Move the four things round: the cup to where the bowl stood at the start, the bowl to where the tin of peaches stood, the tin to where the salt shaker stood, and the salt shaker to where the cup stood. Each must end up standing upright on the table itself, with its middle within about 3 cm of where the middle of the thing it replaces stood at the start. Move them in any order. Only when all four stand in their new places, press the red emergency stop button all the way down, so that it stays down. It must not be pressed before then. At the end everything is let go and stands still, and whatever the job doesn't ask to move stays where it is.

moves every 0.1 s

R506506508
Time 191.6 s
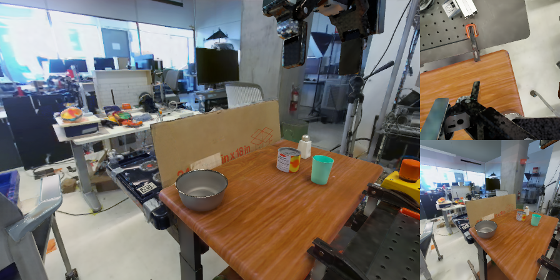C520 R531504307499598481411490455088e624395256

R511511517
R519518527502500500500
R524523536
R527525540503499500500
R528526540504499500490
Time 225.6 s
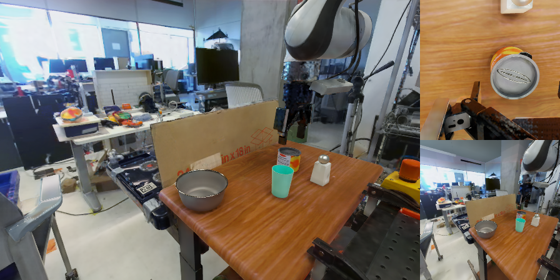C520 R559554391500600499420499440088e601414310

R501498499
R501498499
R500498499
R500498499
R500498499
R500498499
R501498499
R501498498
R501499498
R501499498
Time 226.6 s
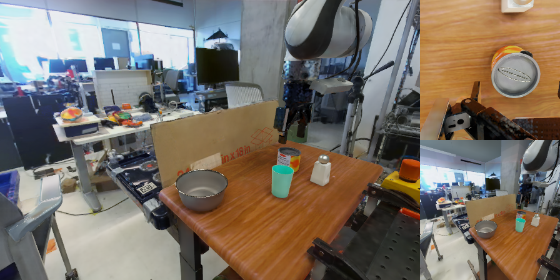C520 R559553391500600500420500440088e601414310

R501500498
R501500497
R499510501
R497520505
R497533505
R497543505
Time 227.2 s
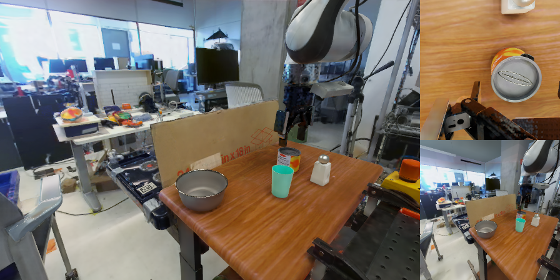C520 R560557390500600500420500440088e600415311

R497540505
R498534503
R498528502
R498518503
R497513504
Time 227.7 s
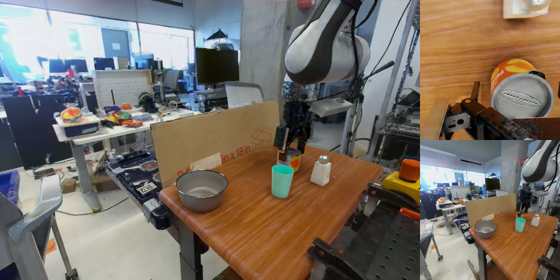C520 R560566389500600499420500440088e598419315

R497509505
R497507505
R497507505
R497507505
R497507505500499500460
R497506505500499500460
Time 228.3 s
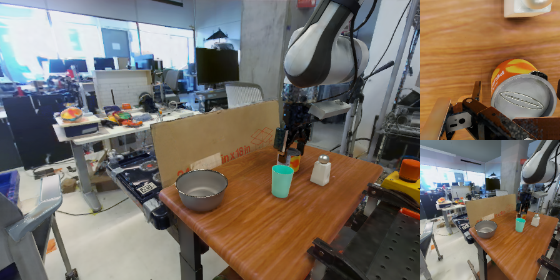C520 R560567390500600500420500440081e597420315

R498504504500500500460
R498501502500500500460
R499500501500500500460
R500500499500500500460
R500500499500500500460
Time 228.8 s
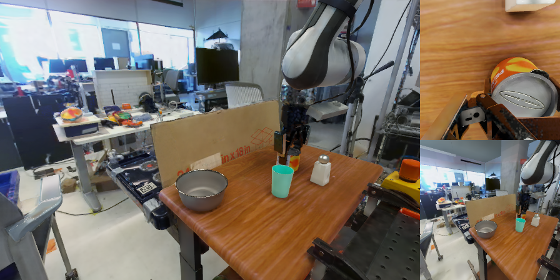C520 R559568391500600500420500440065e597421316

R500500498500500500460
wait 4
R501493499
R501487499
R504479502
R508471506
R508473505
R509478502
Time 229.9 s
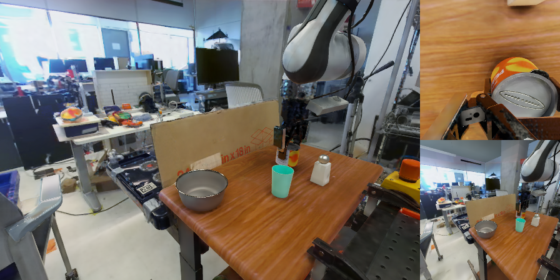C520 R559564393499600502420500440065e598420315

R508484499
R508489497
R506491497
R504494497
R502497497
